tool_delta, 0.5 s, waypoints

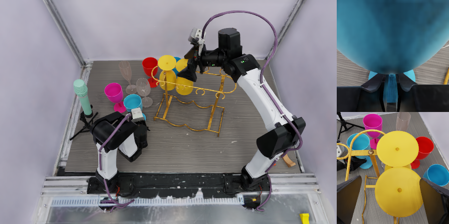R 45 599 552, -91 29 31, 30 -8 95, 87. L -179 920 501, -22 14 97, 97 -3 22, 9. Camera 965, -2 87 50, 100 2 0

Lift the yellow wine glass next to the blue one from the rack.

R507509493497502498501 L495489495504499504492
